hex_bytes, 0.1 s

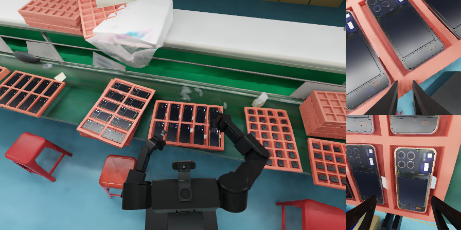R 288 1218 656, -19 98 2, 97 20 -12, 80. L -93 1271 590, 36 80 48, 78 2 -63, 20. Camera 1312, -1 84 54, 100 2 0

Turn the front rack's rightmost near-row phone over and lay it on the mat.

84880C8347687CE7F62D3800800800800800800CD1
